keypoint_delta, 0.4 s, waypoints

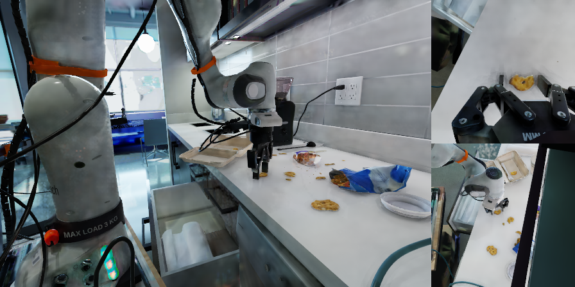R 140 261 665, 0 100 0, 61 0 80, 59. Camera 269, -1 22 98, 100 4 0

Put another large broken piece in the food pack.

R503497502497500494503501501
